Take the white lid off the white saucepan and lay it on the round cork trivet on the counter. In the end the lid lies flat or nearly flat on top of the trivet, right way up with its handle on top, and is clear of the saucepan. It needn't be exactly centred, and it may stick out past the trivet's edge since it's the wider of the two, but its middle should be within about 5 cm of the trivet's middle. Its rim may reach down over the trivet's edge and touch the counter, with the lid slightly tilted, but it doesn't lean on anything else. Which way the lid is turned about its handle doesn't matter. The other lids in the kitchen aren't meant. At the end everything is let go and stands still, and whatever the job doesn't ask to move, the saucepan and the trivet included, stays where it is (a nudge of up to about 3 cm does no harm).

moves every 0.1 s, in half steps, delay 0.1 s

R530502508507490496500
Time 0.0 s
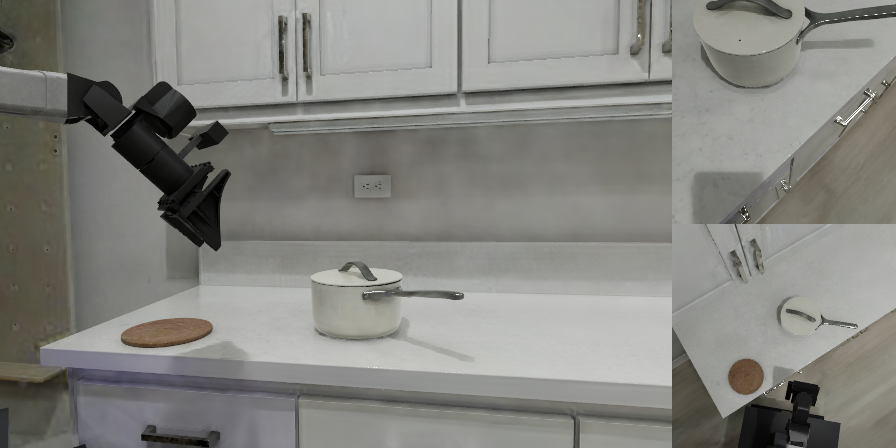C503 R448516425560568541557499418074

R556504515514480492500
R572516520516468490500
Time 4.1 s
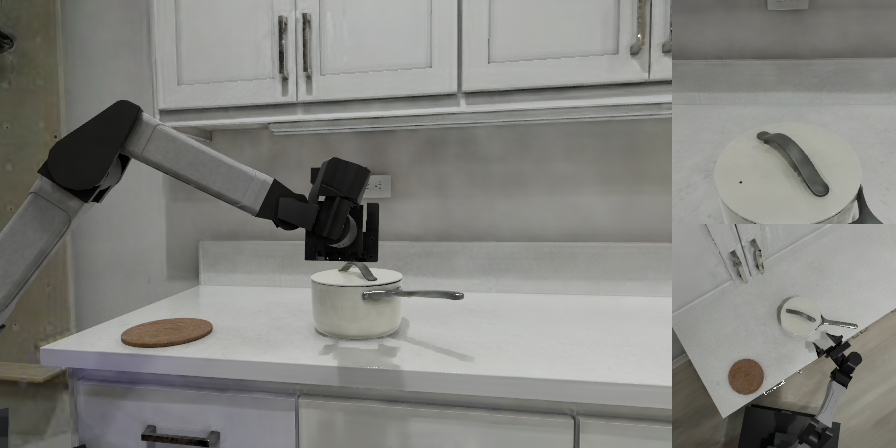C503 R503525451516514598599501484074

R514504558
R518510565
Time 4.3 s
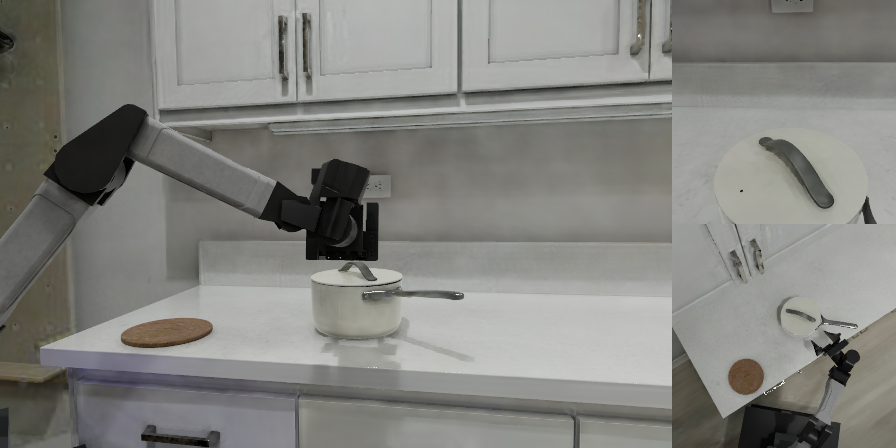C503 R503526456513513598599501486074

R527508566501506501500
R537506573501508499500
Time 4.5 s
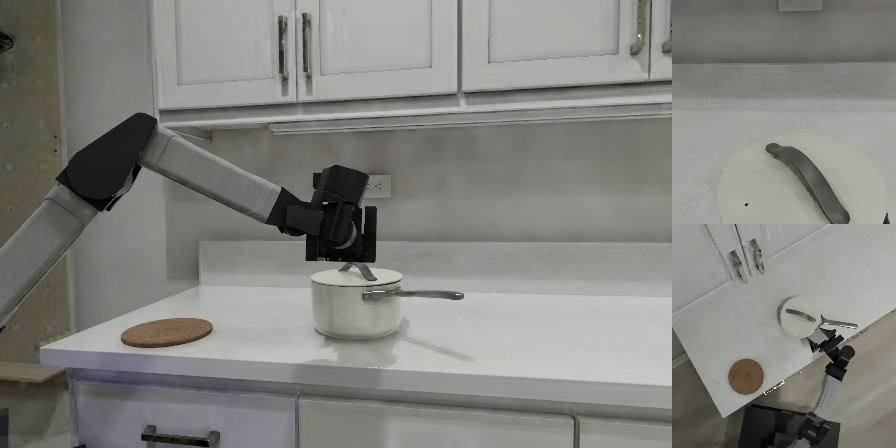C503 R503527461511513599599502488074

R527506552501508499500
R526512553503508500500
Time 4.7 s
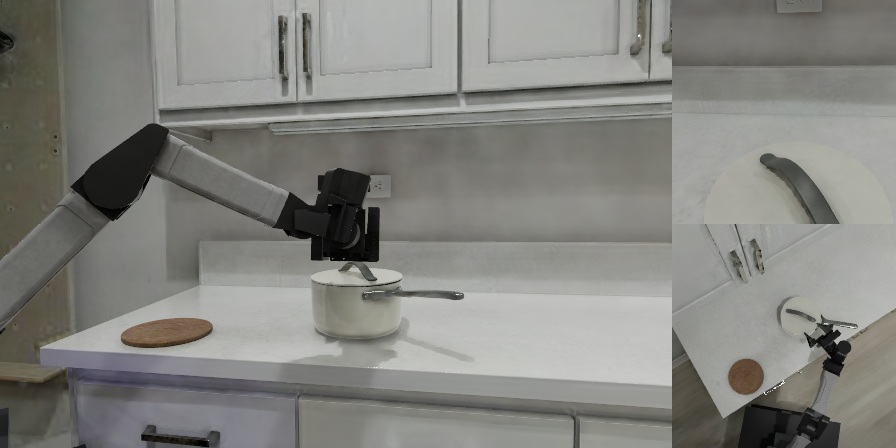C503 R504528468511512599599502489074

R530514560503508500500
R534518573503508500500
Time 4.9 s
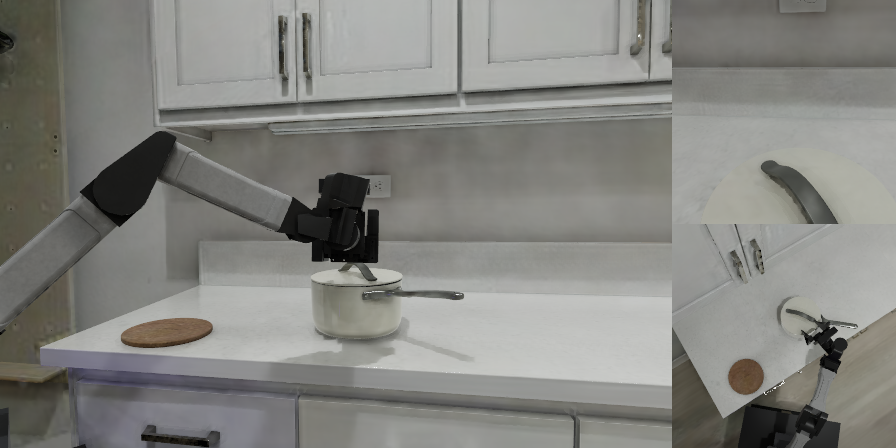C503 R505528472510511599599501489074

R524516554500506500500
R520520550500506500500
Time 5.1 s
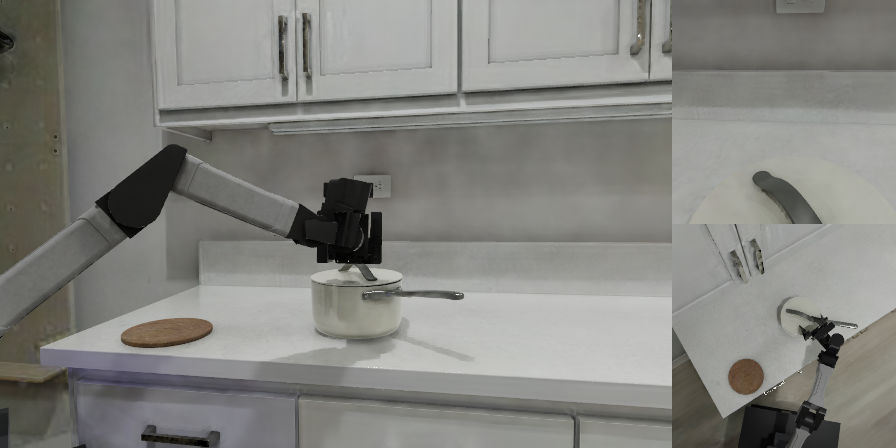C503 R507530478510510599599501489074

R523516542500508500500
R526518539501508499500
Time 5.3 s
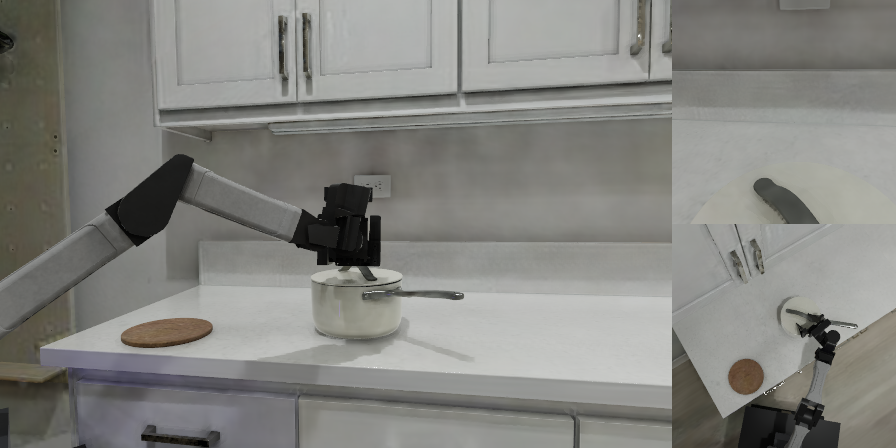C503 R507531483509510599600501490074

R519520534501508501500
R516522529500508503500
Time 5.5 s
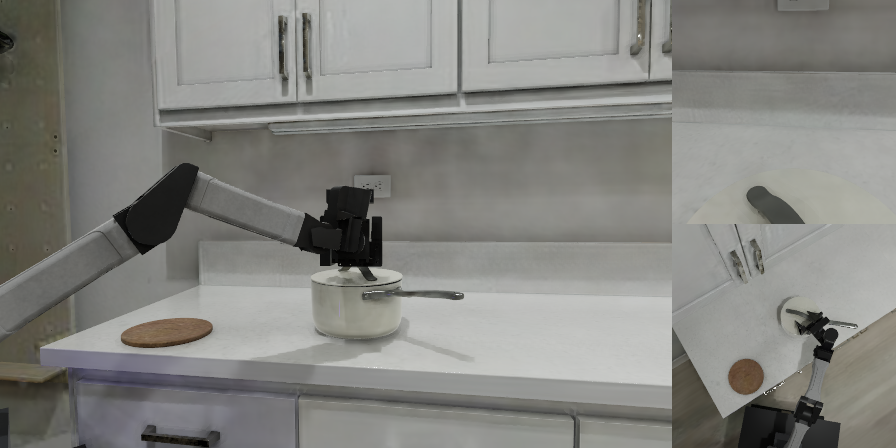C503 R508533486510509599600501490074

R516518523499508501500
R518510519499508499500
